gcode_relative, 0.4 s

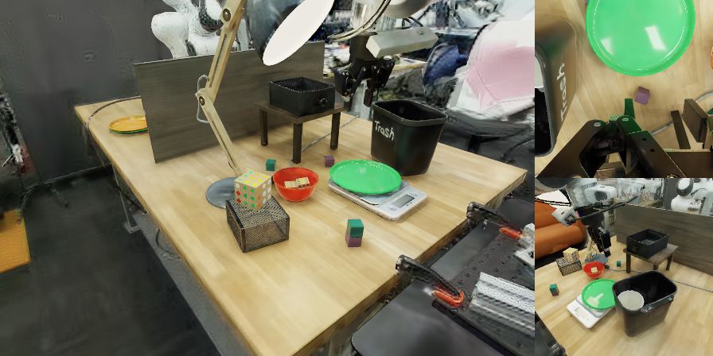R 478 -46 216, 15 -12 -98, 29 95 -7, 49. Camera 29 567 434, 69 -53 -49, -61 -79 -2

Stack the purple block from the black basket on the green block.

G91 G1 X40.2 Y-15.3 Z14.5 A-0.1 B1.7 C1.4 S49.9
